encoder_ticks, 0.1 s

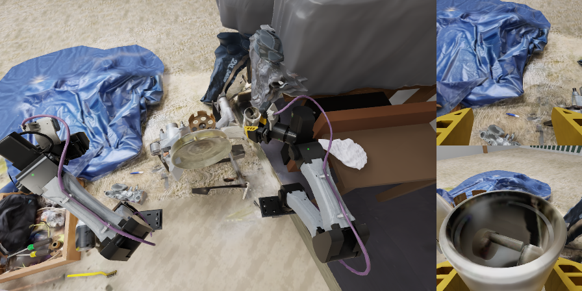R joints 3 43 40 -18 -46 -14, 243 -178 476, 61 75 -25, 77 -64 -2, 55. L joints 48 51 73 -63 31 20, 210 418 530, 82 15 -56, 22 -97 5, 66. Camera -173 -31 1107, 47 -3 -88, -11 -99 -2
2084,2535,2499,1847,1526,1887,55,2598,2624,2880,1333,2396,2271,66

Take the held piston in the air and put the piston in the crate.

2173,2557,2601,1765,1541,1842,14,2497,2593,2935,1312,2430,2299,66
